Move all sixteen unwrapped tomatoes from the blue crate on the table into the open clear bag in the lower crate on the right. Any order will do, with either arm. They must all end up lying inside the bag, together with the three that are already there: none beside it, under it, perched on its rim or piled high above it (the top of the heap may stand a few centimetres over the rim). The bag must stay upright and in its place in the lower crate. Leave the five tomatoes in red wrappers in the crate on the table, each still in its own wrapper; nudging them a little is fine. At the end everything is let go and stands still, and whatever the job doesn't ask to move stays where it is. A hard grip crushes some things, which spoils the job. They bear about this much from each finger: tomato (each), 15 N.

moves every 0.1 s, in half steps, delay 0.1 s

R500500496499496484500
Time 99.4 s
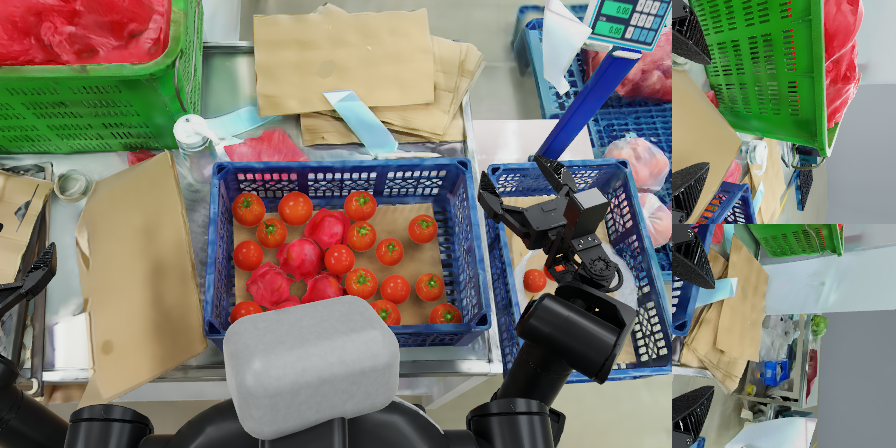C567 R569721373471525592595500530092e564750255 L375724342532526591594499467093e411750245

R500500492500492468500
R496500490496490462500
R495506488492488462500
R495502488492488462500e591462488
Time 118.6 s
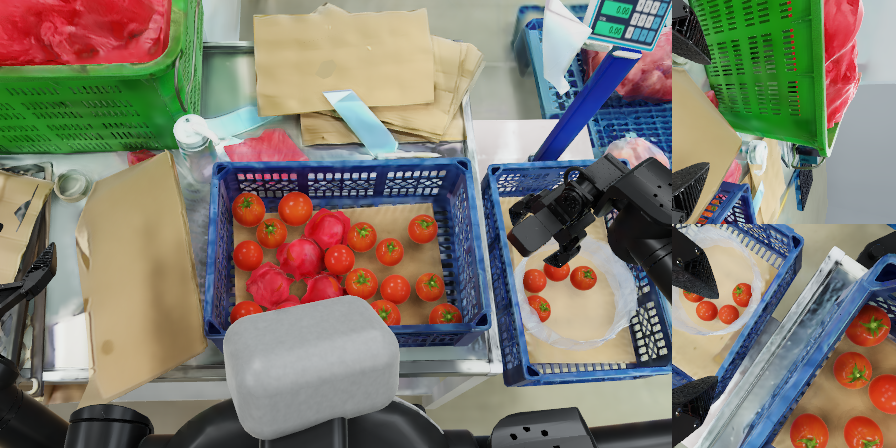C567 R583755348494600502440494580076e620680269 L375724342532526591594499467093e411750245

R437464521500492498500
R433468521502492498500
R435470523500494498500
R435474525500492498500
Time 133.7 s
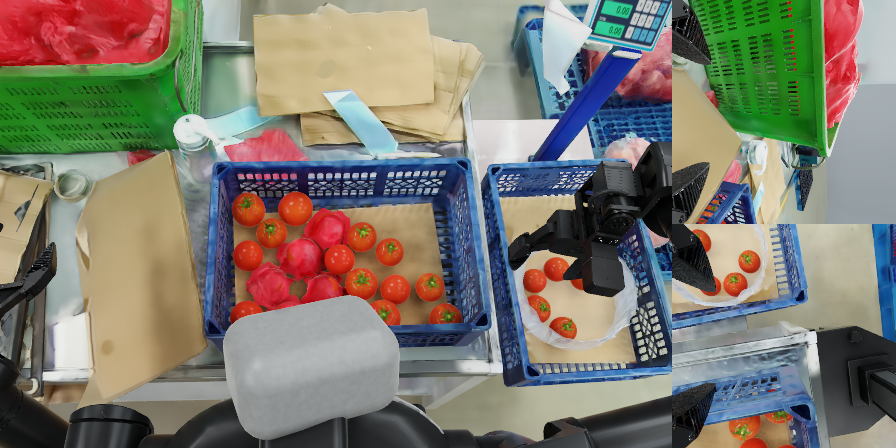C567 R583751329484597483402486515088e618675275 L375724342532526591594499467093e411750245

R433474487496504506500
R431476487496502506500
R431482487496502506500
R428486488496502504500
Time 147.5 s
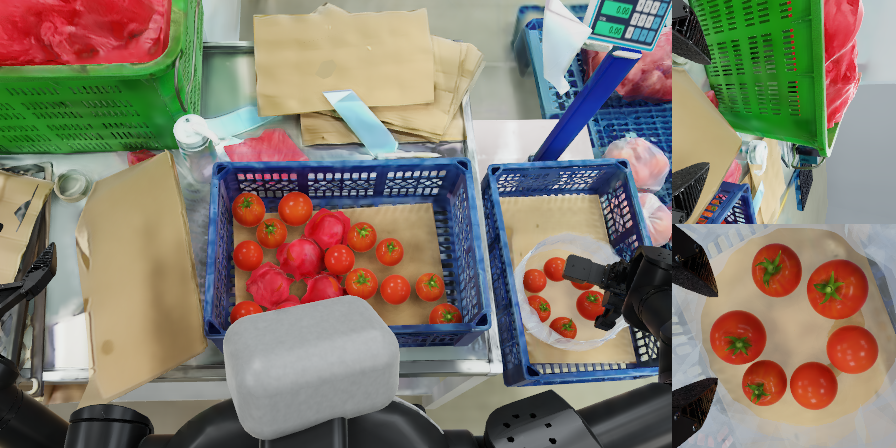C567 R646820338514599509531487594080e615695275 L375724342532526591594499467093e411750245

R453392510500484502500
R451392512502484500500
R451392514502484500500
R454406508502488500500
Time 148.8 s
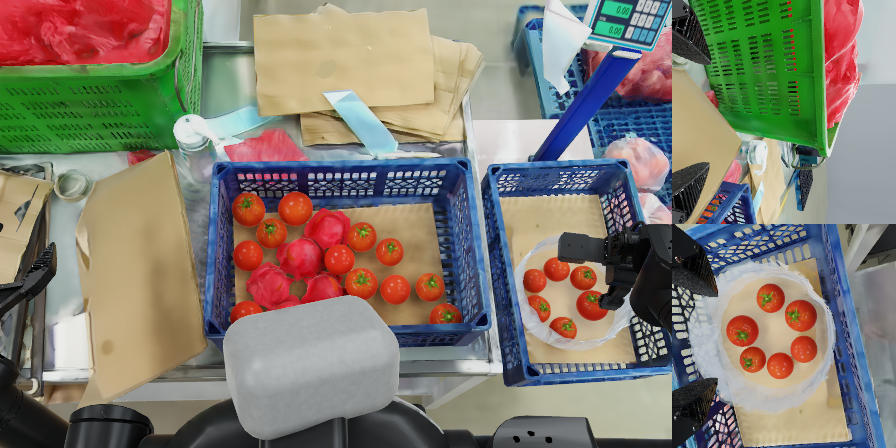C567 R631786339512599510516488598080e622680256 L375724342532526591594499467093e411750245

hold
hold
hold
R492488502
R484478505
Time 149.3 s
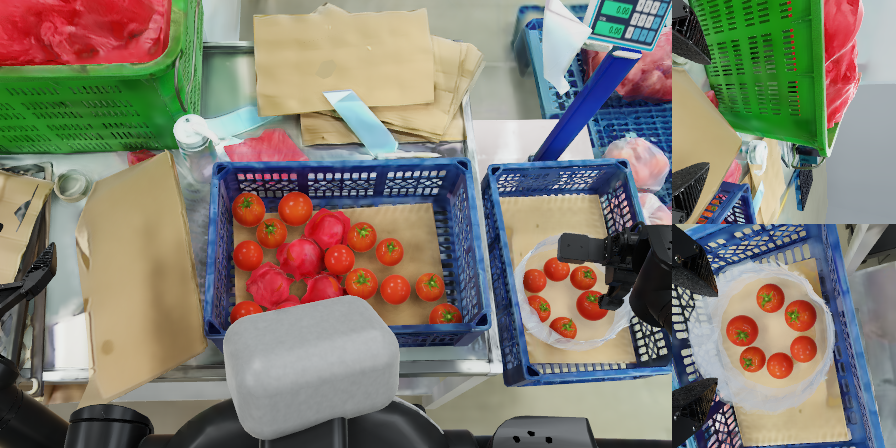C567 R631785338513599510516488598080e622680256 L375724342532526591594499467093e411750245

R465460510500496500500
R453450512498494500500
R433434519498490502500
R423426522498488502500
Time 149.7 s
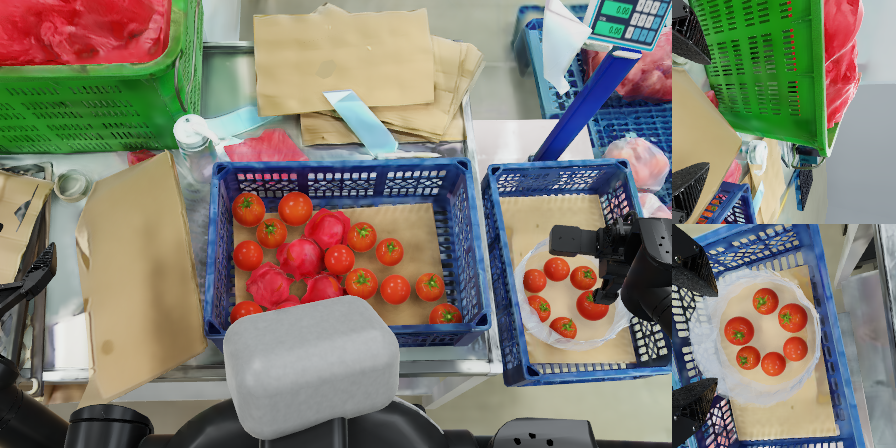C567 R622775340512599508513490599080e622679256 L375724342532526591594499467093e411750245

R415424526500486502500
R411428524498486502500
R417440522498488502500
R425450522498488502500
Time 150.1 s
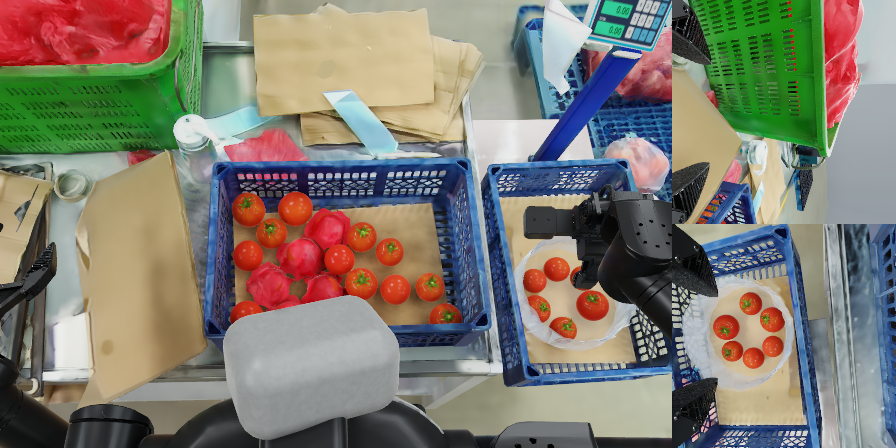C567 R606761344511599507505492600080e622678260 L375724342532526591594499467093e411750245

R433460517498488502500
R435464517500488502500
R435468515498490502500
R433470515498490502500
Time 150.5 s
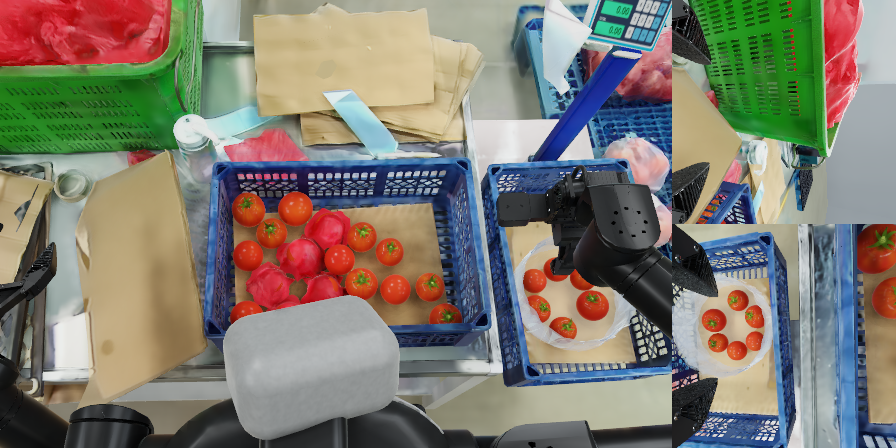C567 R593754346509599506498494600080e621678267 L375724342532526591594499467093e411750245

R431474515498488502500
R431476515498488502500
R429480515498490502500
R427484514498490502500e479512551
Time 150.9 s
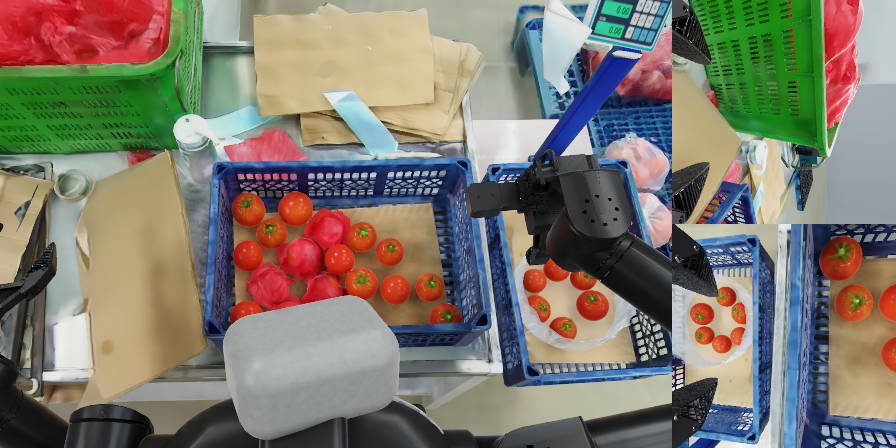C567 R580749349507600505491496600080e618678275 L375724342532526591594499467093e411750245

R427488512496488502500e477514553
R427496510496488502500
R429500511496490502500
R429502513496490502500
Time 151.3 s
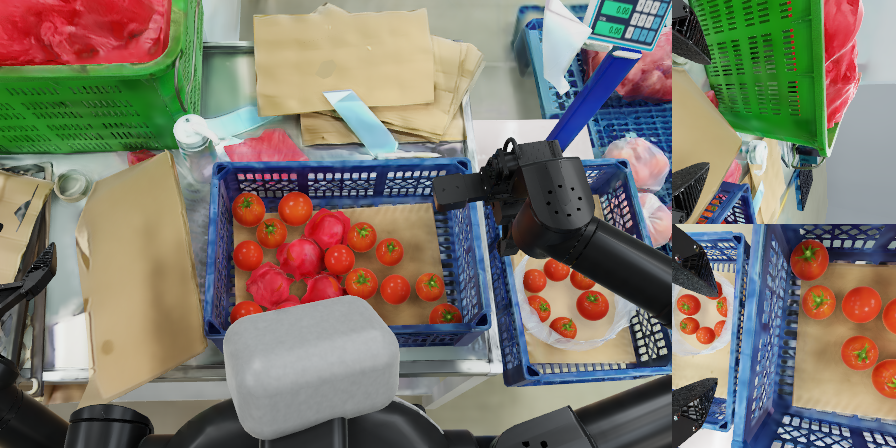C567 R565748351506600503484498599080e613680286 L375724342532526591594499467093e411750245

R429506513498490502500
R429510513498490502500
R429514511496490502500
R431518509496490502500e462494548
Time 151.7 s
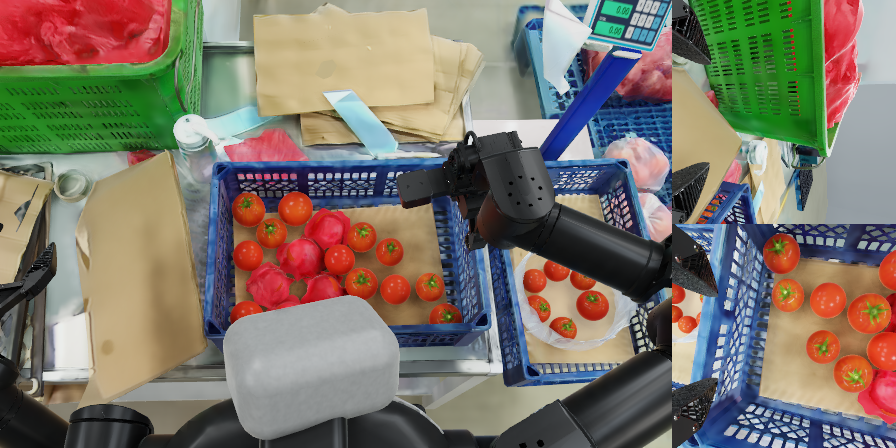C567 R551749354504600502477499597080e606681296 L375724342532526591594499467093e411750245

R434524507496490502500e460494546
R435524509498492500500
R435528509496492500500
R436532507496492502500
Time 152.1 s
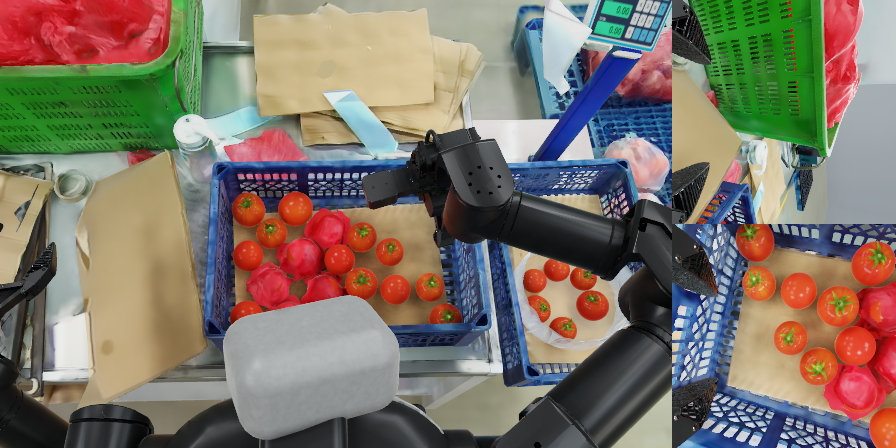C567 R537753356503600501471500596080e598682304 L375724342532526591594499467093e411750245

R438536507496492502500
R438540505496492502500
R440542505496492502500
R444542503496494502500e455512528
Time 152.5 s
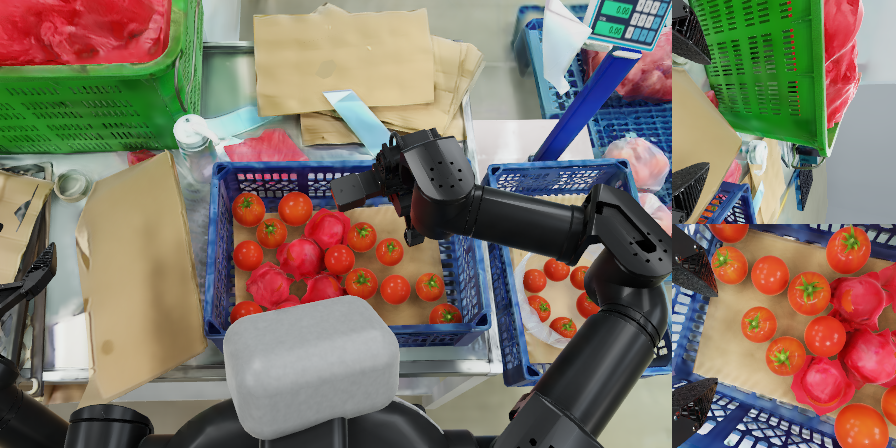C567 R525760359502600500466501594080e590685311 L375724342532526591594499467093e411750245

R466528500e471504519
R474524501498496498500
R472524505
R468528500
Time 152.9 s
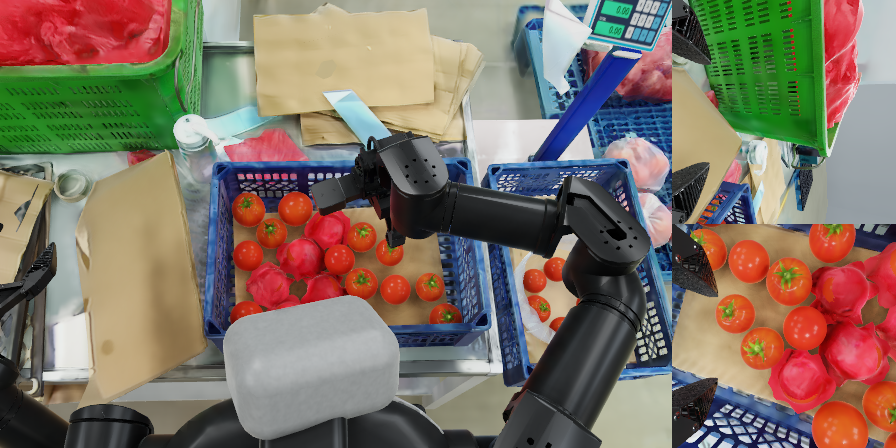C567 R518765359502600499463502593080e584687314 L375724342532526591594499467093e411750245

R478522499498498502500
R482520499
R486516501
R486514499
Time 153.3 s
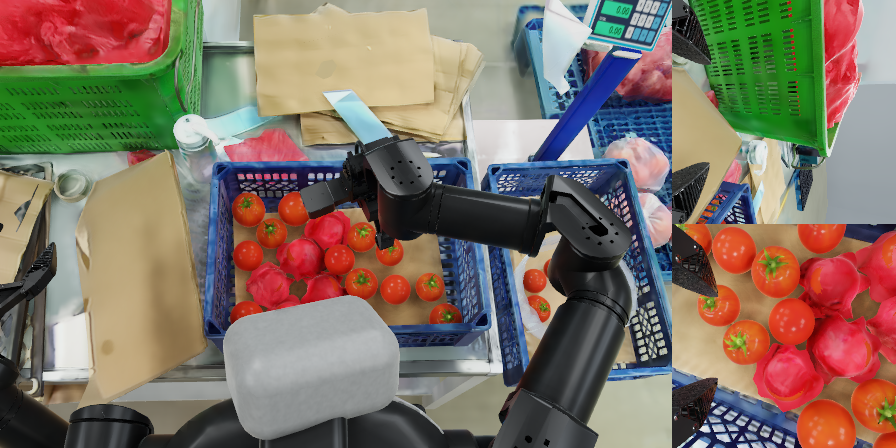C567 R514769360501600499463502593080e580689316 L375724342532526591594499467093e411750245

R488514499
R488514497
R488514497
R490512500
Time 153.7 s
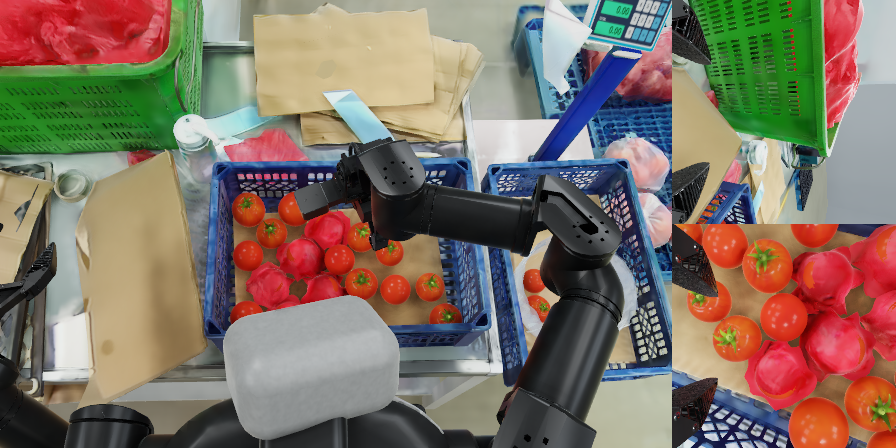C567 R512771360501600498462502593080e578690317 L375724342532526591594499467093e411750245

R494508500
R498504498
R498504498
R500504498
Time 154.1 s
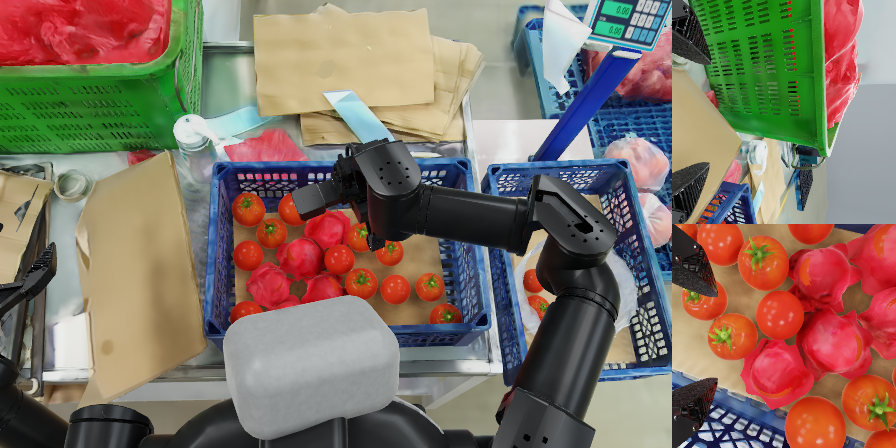C567 R511771360501600498462502593080e577691317 L375724342532526591594499467093e411750245

R500504498
R500504498
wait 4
R500520498
R500538498
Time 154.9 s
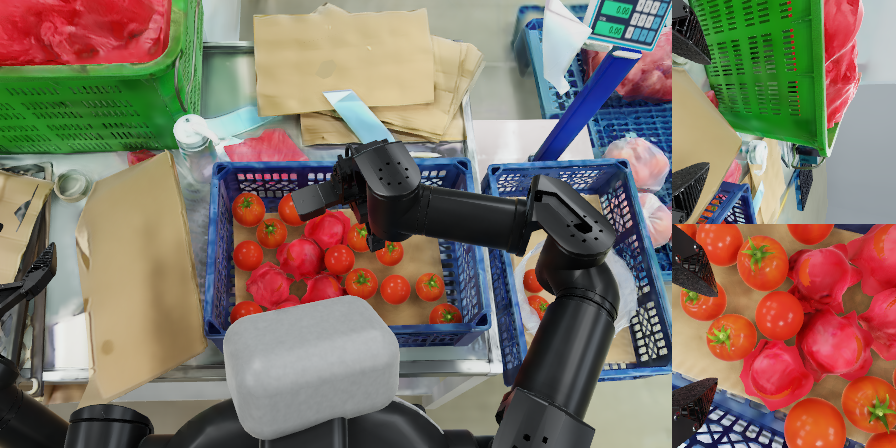C567 R511773360501600499462501593080e577692317 L375724342532526591594499467093e411750245

R502534494
R502526496
R500522500
R500518498
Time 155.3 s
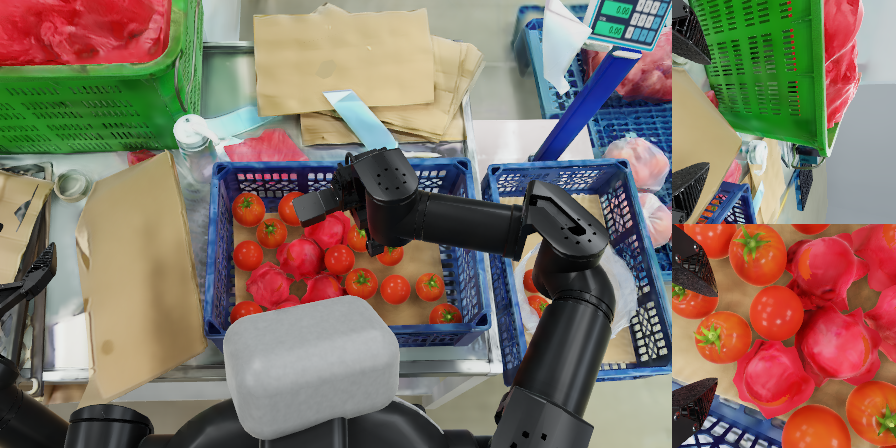C567 R511779360501600498462502593080e576694316 L375724342532526591594499467093e411750245

R500516498500500498495
R500514500500500498495
R500514498500500500495
R500514500500500500494
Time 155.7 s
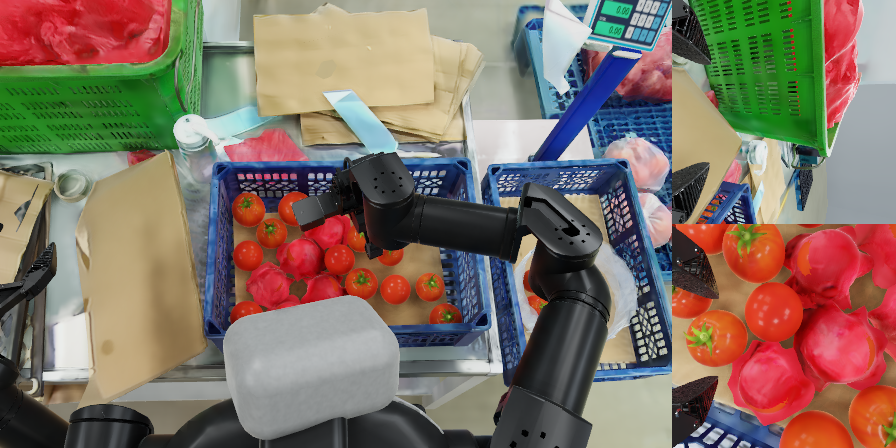C567 R511782359502600499462502593075e576696316 L375724342532526591594499467093e411750245

R502514498500500500494
R502510500500502500494
R500510498498500500494
R502510500500500500494
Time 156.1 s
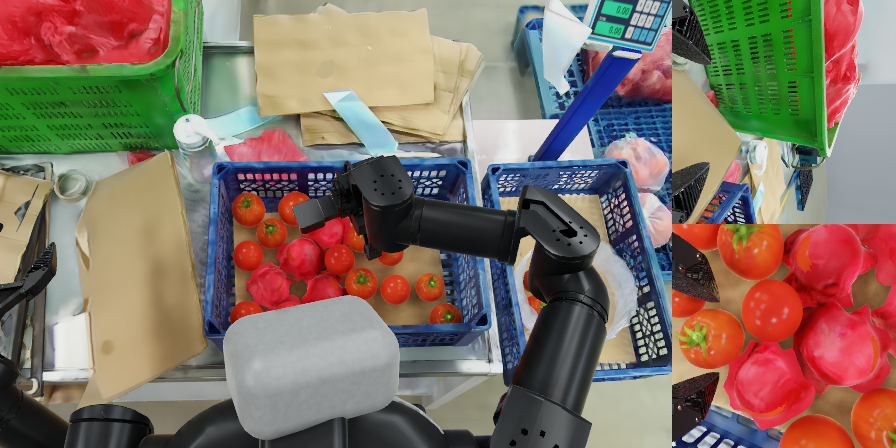C567 R511784359502600498462502593069e575697316 L375724342532526591594499467093e411750245

R500506500500500500494
R500502498500500500494
R500500500500500500494
R500500500500500500494
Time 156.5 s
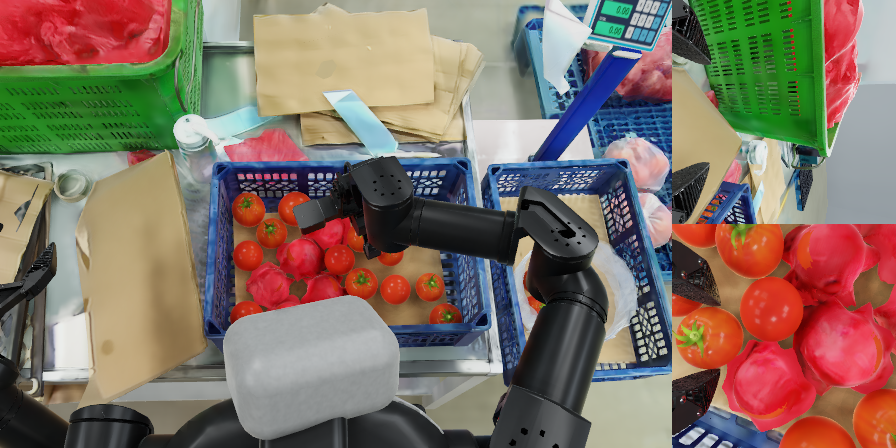C567 R511785359502600498462502593062e575697316 L375724342532526591594499467093e411750245

hold
hold
hold
R502482498
R504466498
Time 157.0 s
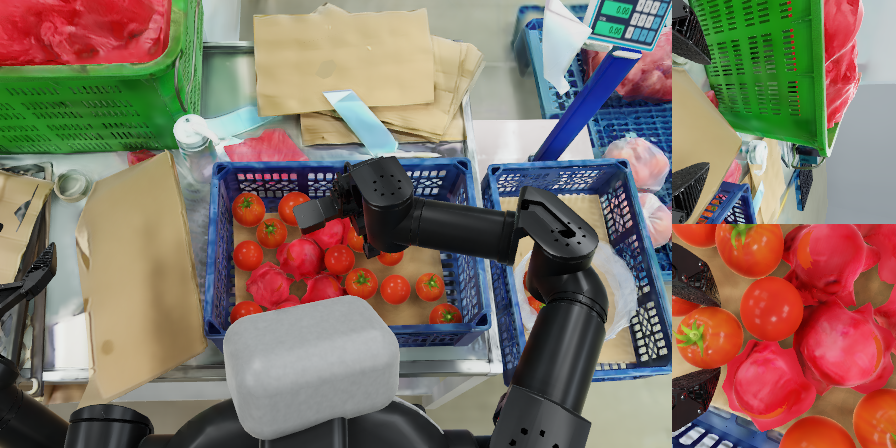C567 R511784359502600498462502593060e576696316 L375724342532526591594499467093e411750245

R506444502
R508432504
R526414503502500502495
R546404500502500500507
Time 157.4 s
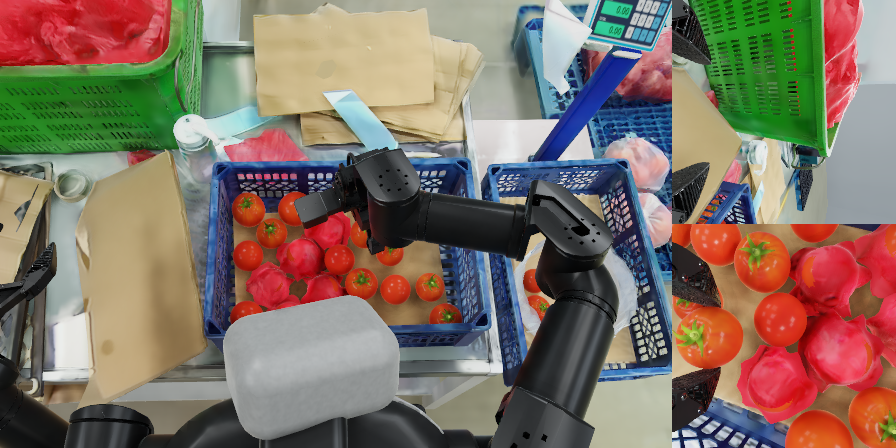C567 R514772358502600497462503592060e581690315 L375724342532526591594499467093e411750245

R564400501504498500500
R570404497506496502500
R580412496506498502500
R582420494504496500500
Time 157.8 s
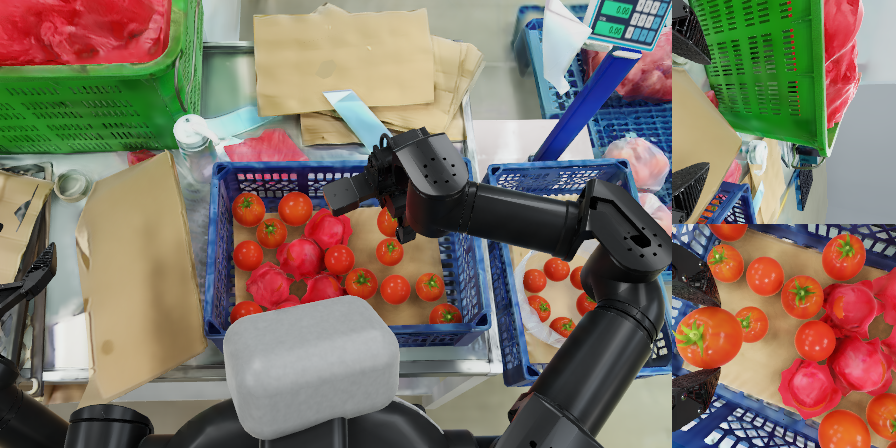C567 R528754357502600500460501592060e593682309 L375724342532526591594499467093e411750245

R574436494
R566450495504498500500
R564462493504498502500
R564468493504498502500
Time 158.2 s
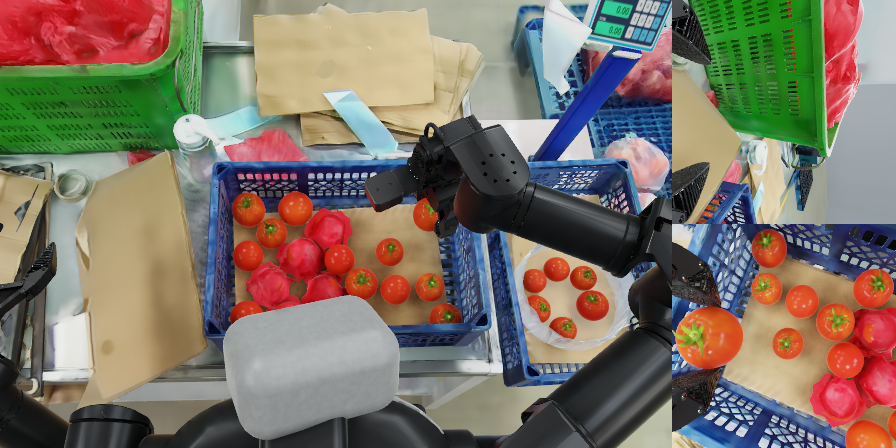C567 R543745355502600501458499591060e604677299 L375724342532526591594499467093e411750245

R566476493504498500500
R568482493
R571490491504498500500
R573494492e535490442
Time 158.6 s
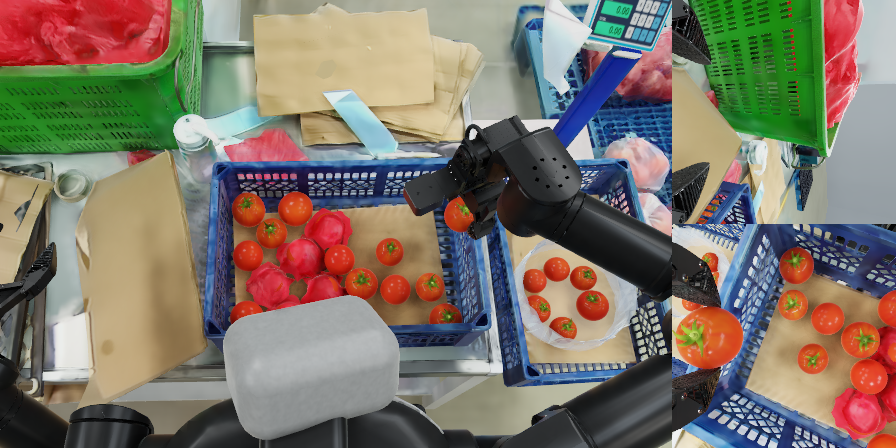C567 R556742353501600503455498590060e612675288 L375724342532526591594499467093e411750245

R571504491504498500500
R571510491
R571520491502498500500
R569524491504498500500
